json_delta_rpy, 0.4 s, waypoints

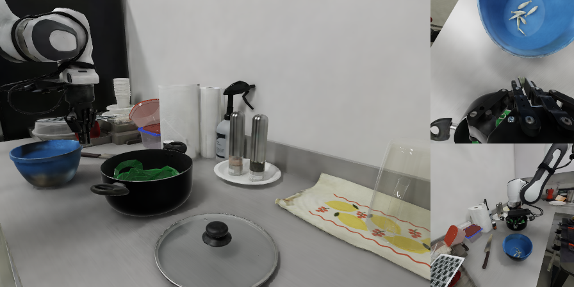R 496 200 146, -2 1 -100, 77 64 0, 14. Camera 239 -596 368, 68 68 -29, 71 -70 2

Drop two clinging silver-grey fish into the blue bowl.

{"arm": {"position": {"x": -49.6, "y": 70.0, "z": -8.1}, "rotation": {"roll": -0.8, "pitch": -0.9, "yaw": -5.3}, "grip": 0.00}}
